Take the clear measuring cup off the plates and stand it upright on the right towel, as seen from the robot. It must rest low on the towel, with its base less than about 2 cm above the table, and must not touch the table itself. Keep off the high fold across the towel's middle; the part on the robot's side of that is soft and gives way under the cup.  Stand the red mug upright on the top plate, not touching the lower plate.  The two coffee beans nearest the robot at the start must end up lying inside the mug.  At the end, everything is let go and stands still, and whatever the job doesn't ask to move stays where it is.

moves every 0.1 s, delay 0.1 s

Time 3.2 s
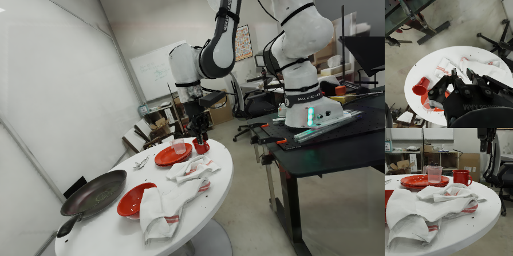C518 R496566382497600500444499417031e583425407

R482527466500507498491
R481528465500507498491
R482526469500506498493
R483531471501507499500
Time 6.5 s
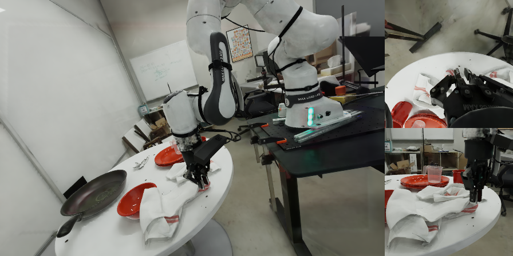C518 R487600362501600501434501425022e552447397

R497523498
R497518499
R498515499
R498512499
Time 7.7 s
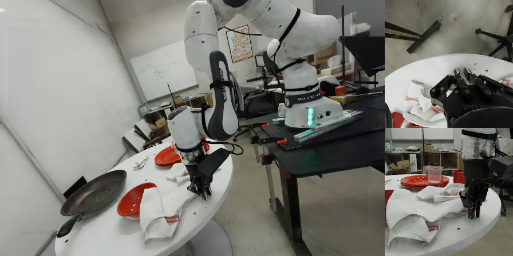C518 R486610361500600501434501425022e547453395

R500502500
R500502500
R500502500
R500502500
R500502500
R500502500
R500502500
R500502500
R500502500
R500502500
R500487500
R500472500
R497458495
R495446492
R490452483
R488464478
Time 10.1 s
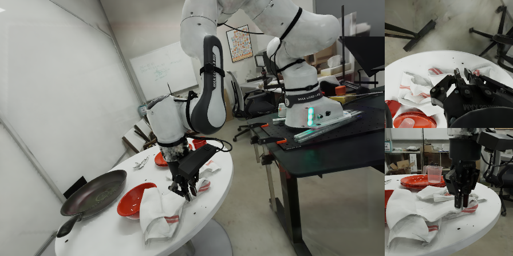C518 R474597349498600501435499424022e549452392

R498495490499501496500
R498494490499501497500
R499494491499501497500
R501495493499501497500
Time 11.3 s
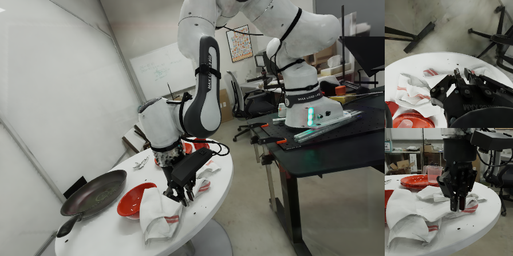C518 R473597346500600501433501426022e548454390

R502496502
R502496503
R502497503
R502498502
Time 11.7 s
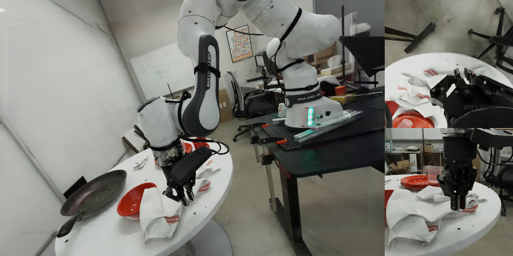C518 R472596346500600501434501425022e548454391

R503500502
R503500501
R503501501
R502500500
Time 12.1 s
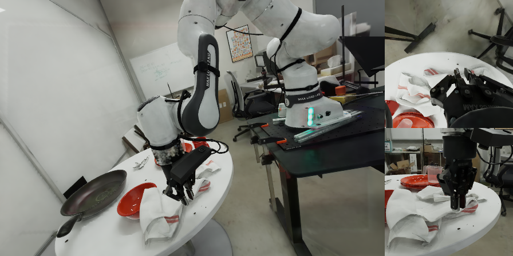C518 R473596346501600501434501425022e548453391

hold
hold
hold
hold
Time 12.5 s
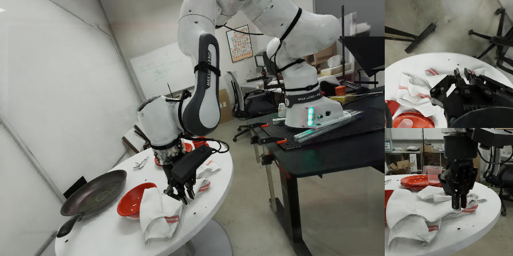C518 R474596346501600501434501425022e548453391

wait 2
R499512500
R499522500
R498523500
R497528500
R495528500
R493527499
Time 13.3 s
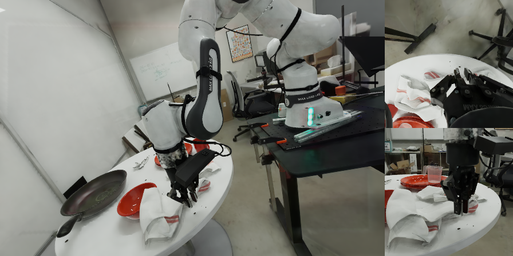C518 R475602347502600500434501425022e547456391

R492524499
R491518498
R489516497
R489516497
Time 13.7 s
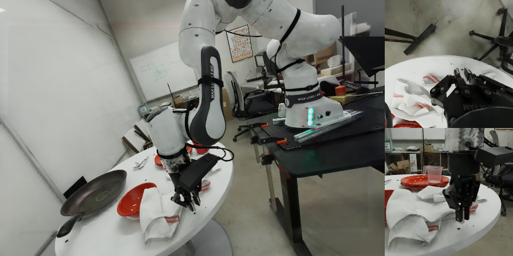C518 R476605347502600499434501425022e545458390

R489517497
R489518497
R489519497
R489516497
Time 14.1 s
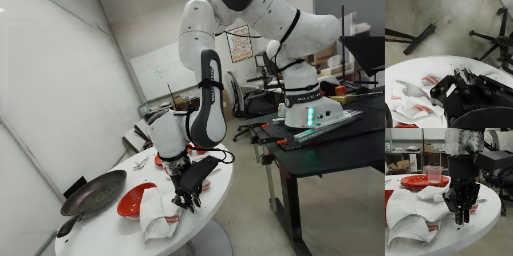C518 R476607347502600499433501425022e544459390

R489513497
R489511497
R489509498
R491508498
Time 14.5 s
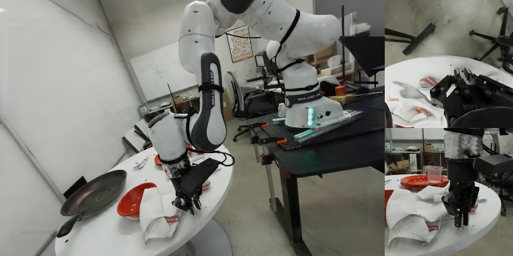C518 R475609347501600500434501425022e544461389

R494506498
R496504500
R499502501
R500502502
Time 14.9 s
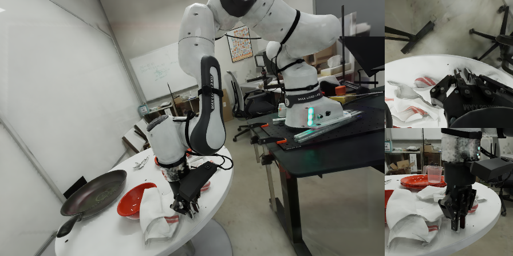C518 R473610346500600500434500425022e543463388

R501502502
R501502502
R501502502
R501502502
R501502502
R501502502
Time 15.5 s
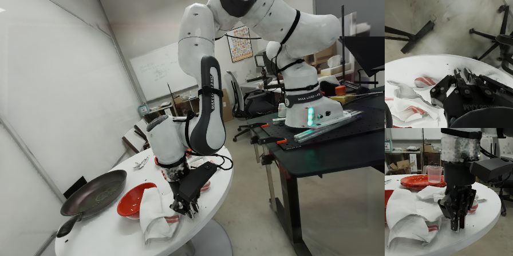C518 R473610346500600500434500425022e543463388

R501502502
R501502502
R501502502500500500478
R501502502500500500478
R501502501500500500481
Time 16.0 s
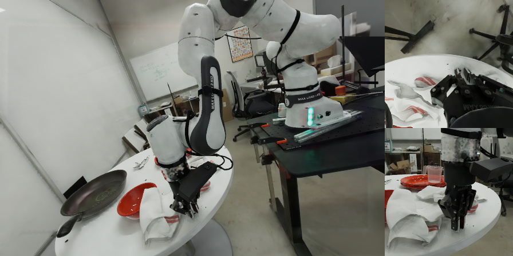C518 R473610346500600501434501425009e543463388

R502502500500500500491
R502500499500500500493
R502500499500500500493
R502500499500500500493
R502500499
R502500499
R502500499
R502500499
R502482499
R502464499
R503444503500498500493
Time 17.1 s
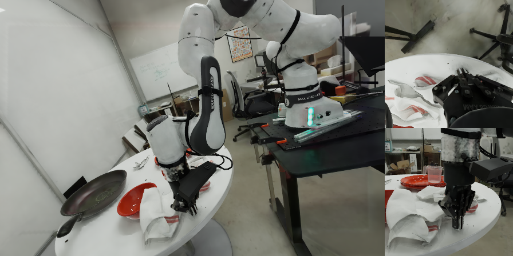C518 R472610346500600501434500425007e544461388

R505427507
R512423522500496498493
R519427536499494497493
R525445547499494497493
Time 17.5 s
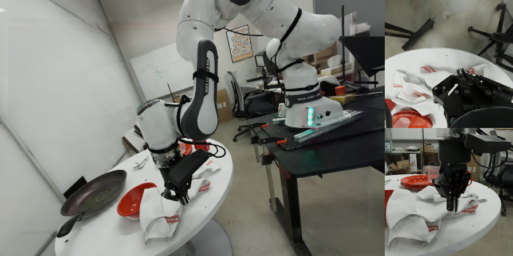C518 R469594350498600502435500424007e548453392

R527461552499495497493
R528474546499496497493
R528481542498496497493
R525484540497495498493
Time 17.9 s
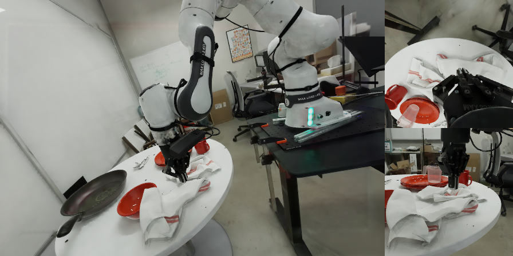C518 R472587366499600503437502422007e553445399

R522484537497495499493
R520484539497496499493
R520484541497496500493
R519484538498496500493
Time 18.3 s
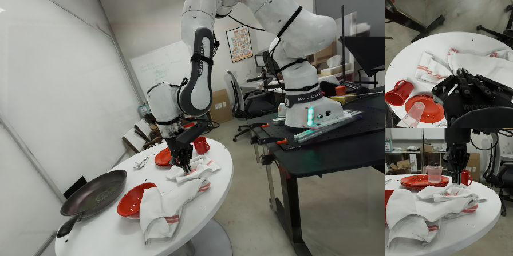C518 R474588379501600502440502420007e555443404

R518484540498496500493
R518484541498496500493
R517484538498496501493
R517484540498496501493
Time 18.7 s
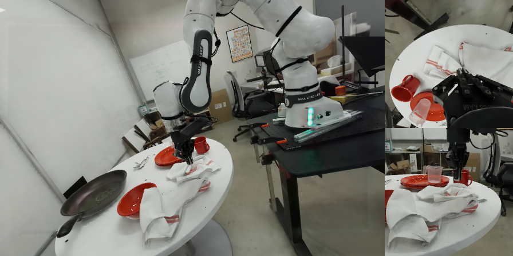C518 R477587394501600502441503419007e557440410

R517484541498496501493
R517484538498496501493
R517484539498496501493
R517485540498496501493
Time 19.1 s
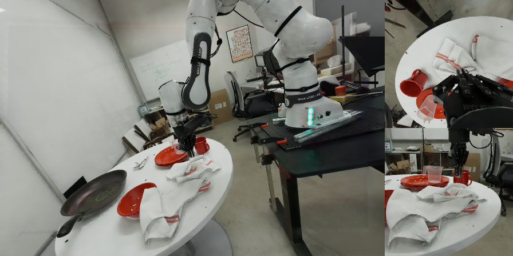C518 R478587406501600502443503418007e559439414

R516485537498496501493
R515485538498496501493
R515485539498495501493
R514485537498496501493
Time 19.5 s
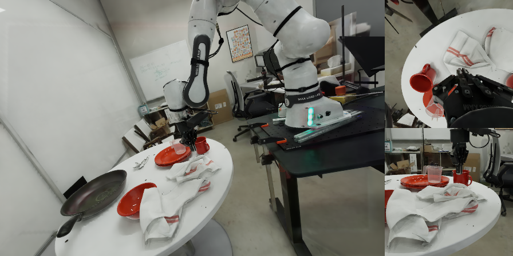C518 R481587422501600502445503416007e560438419

R514485538498496501493
R514485539498496501493
R514486536498496501493
R514486537498496501493
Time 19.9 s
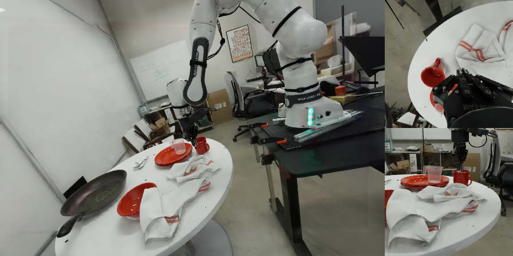C518 R483587436502600502447503415007e562438424

R513486536498496501493
R512486533498496502493
R509485522498496502493
R507485517498497502493
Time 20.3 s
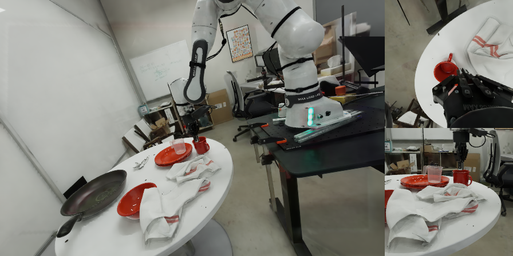C518 R485587446502600502449502414007e563438428

R506485514498497501493
R505486513498497501493
R504486512499497501493
R503486510499497501493
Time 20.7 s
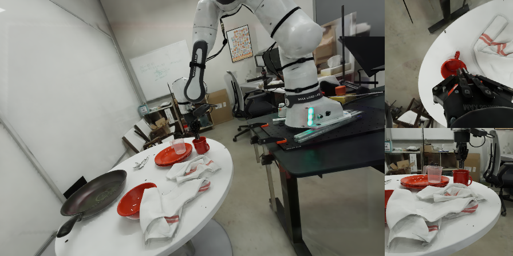C518 R487587452502600502450502414007e563438430

R502486508498497501493
R502486506498497501493
R502487506498498501493
R502487506
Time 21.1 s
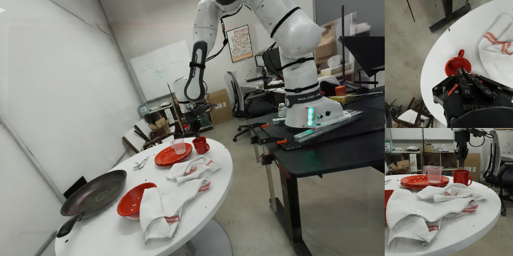C518 R487587455501600502451502413007e564438431

R502488504
R501488502
R501488499
R501488497
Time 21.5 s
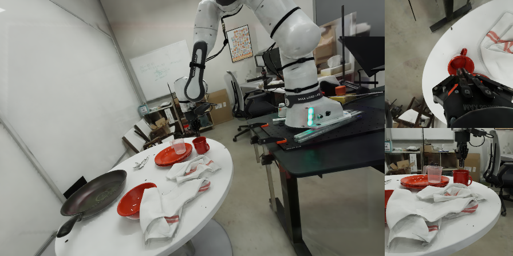C518 R487586457501600502450502413007e564438431

R501488496
R501488496
R501489497
R502490497
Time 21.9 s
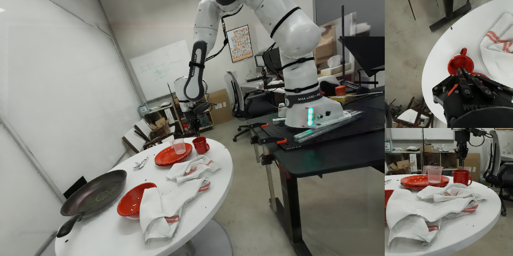C518 R487585457500600501451501413007e565438431

R503493497
R503497497
R503500498
R503502498
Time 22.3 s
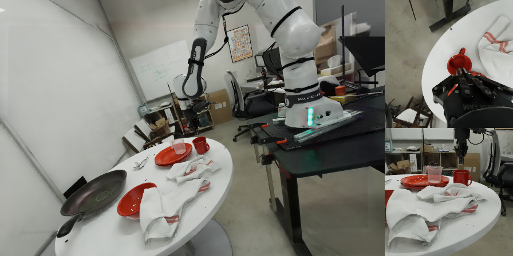C518 R487583456500600500452501412007e566436431

R503502499
R502502500
hold
hold
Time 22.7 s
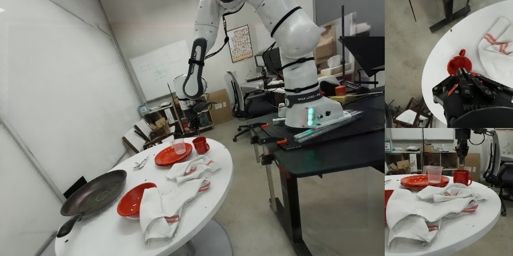C518 R488583456501600500452501412007e566436431

hold
hold
hold
hold
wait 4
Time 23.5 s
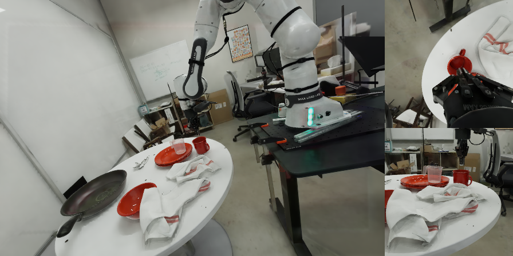C518 R487583456501600500452500412007e566437431

hold
R499513500
R497524500
R497524500
R497530501
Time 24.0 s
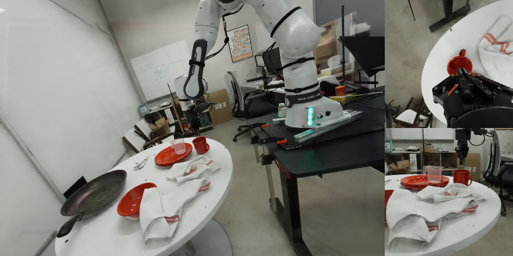C518 R488586456500600500452500412007e565438431

R496531502
R495530503
R495525504
R493522505
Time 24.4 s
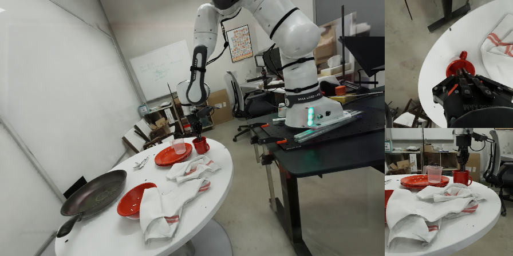C518 R489593455500600499452499412007e561441433

R492519506
R492517506
R492517506
R493515506
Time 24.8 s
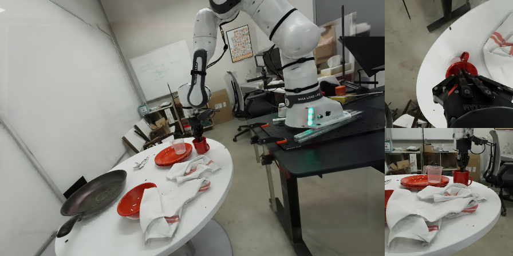C518 R488596455500600499451499413007e559443434

R493515506
R493516506
R493515505
R493513505
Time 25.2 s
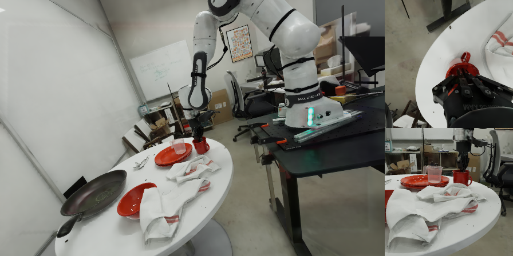C518 R488599455500600499451499413007e558444435

R493510505
R493508505502499499514
R493507505502499499505
R494507504502499499505
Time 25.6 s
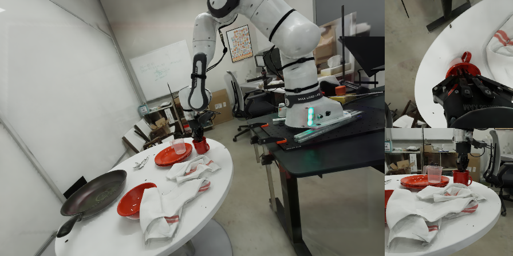C518 R488600455500600499452499412016e557446435

R496506503
R498504501
hold
hold
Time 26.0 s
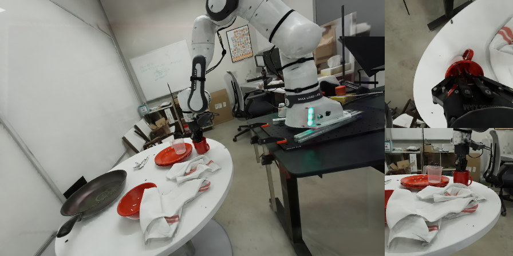C518 R486602456500600501453501412011e555447434

R502498500
R502497500
R502497500
R502498499
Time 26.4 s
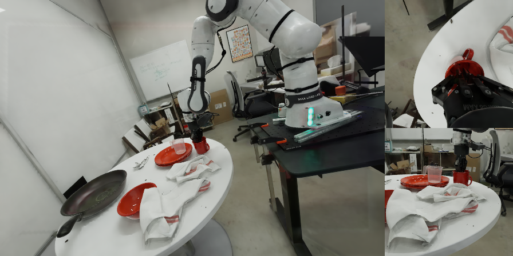C518 R486602456500600501452501412011e555447434

R502497499
R502497499
R502497499
R502498499
R502498499
R502498499
R502498499
R502499499
R502500499
R502500499
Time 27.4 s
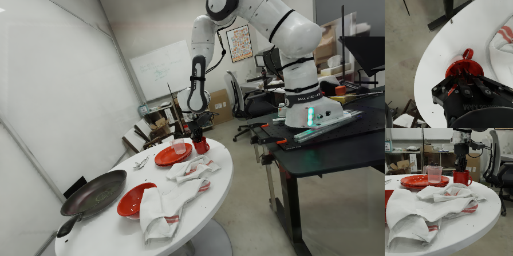C518 R486601456501600501452501412011e555447434

hold
hold
hold
hold
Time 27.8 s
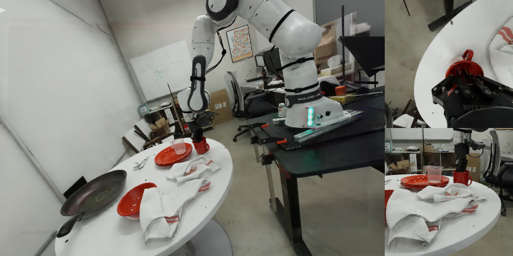C518 R487601456501600501452501412011e556446434

hold
R499484500
R499468500
R502451499500498500500
R505441497499496500500
R520448492499493500510
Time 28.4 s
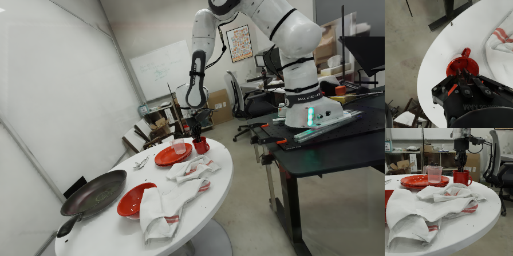C518 R486591456501600502453502412011e561441432

R533459489499491500510
R535475489498492500508
R540488488498492500500
R542496487498493501500
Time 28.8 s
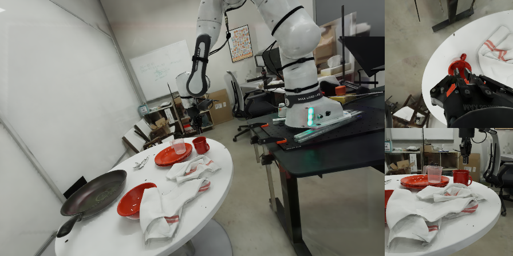C518 R495581454502600502459502409022e571433428

R536499488498494501500
R537501487499493502500
R537501487499493503500
R532500489499493504500
